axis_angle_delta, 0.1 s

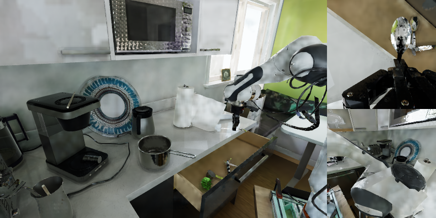R 297 -481 61, -2 -1 -100, -16 99 0, 6. Camera 327 536 547, 40 -85 -36, -91 -42 0

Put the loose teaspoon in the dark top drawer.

position: -4.4 -1.4 0.2; rotation: 0.06 -0.18 0.98 6.3; gripper: 0.0
